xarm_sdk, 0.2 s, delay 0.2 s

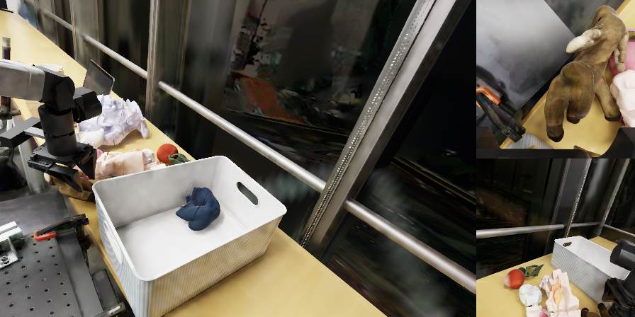R 369 198 117, 5 11 -99, 68 72 11, 47. Camera 281 -387 560, 62 62 -49, 77 -60 22
arm.set_servo_cartesian([369.1, 198.1, 116.9, 173.5, -2.3, 137.1])
arm.set_gripper_position(538)

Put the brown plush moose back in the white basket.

arm.set_servo_cartesian([370.9, 198.4, 125.7, 170.7, -1.1, 143.1])
arm.set_gripper_position(534)
